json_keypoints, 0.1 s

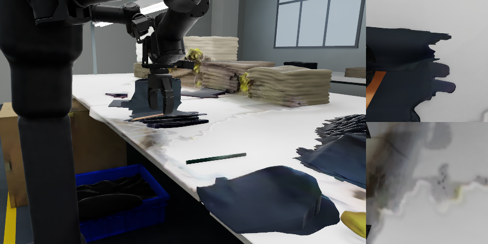R 317 -122 89, 1 0 -100, 0 -100 0, 94. L 493 243 197, 34 0 -94, 0 -100 0, 9. Camera -81 -972 300, 48 84 -24, 87 -49 1
{"right": {"points": [316.1, -121.1, 209.3, 316.8, -64.4, 89.1, 317.1, -178.8, 89.6]}, "left": {"points": [451.6, 242.4, 310.2, 492.5, 227.8, 197.3, 492.5, 257.3, 197.4]}}

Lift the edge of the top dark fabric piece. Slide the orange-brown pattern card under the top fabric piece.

{"right": {"points": [314.9, -123.4, 209.0, 314.8, -66.8, 88.8, 314.6, -181.2, 89.3]}, "left": {"points": [451.7, 242.4, 310.2, 492.5, 232.5, 197.4, 492.6, 252.5, 197.4]}}
